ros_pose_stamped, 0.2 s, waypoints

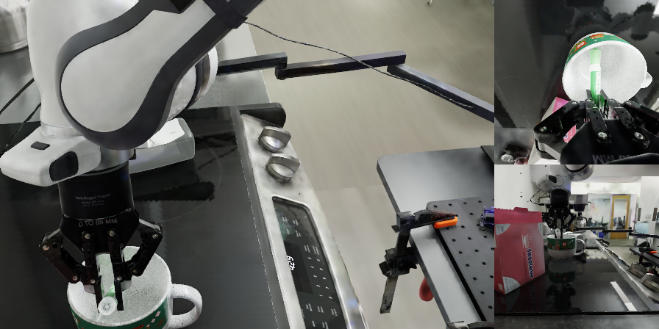R 630 64 96, 1 32 -95, -100 -2 -1, 17. Camera 536 529 660, -10 -77 -63, -99 13 0
pose: {position: {x: 0.6302, y: 0.0644, z: 0.0962}, orientation: {x: -0.706, y: 0.689, z: 0.111, w: 0.119}}
gripper: {position: 0.0173}

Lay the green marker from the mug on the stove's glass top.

pose: {position: {x: 0.6197, y: 0.0680, z: 0.1534}, orientation: {x: -0.711, y: 0.702, z: 0.028, w: 0.026}}
gripper: {position: 0.0004}
